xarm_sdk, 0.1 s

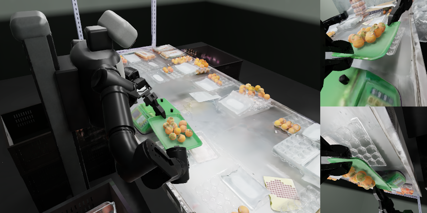R 300 -207 86, 46 74 -49, 12 49 86, 6. L 361 53 112, 35 -63 -70, -7 72 -69, 5. Camera -179 -940 919, 39 75 -54, 89 -46 0
right.set_servo_cartesian([300.4, -206.7, 85.6, 119.3, 7.9, 152.7])
right.set_gripper_position(51)
left.set_servo_cartesian([361.3, 52.6, 111.5, -135.5, 12.1, -162.8])
left.set_gripper_position(50)

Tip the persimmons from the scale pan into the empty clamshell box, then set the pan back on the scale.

right.set_servo_cartesian([300.5, -206.6, 85.6, 119.4, 7.8, 152.6])
right.set_gripper_position(0)
left.set_servo_cartesian([362.1, 52.2, 113.4, -135.2, 12.2, -162.8])
left.set_gripper_position(0)
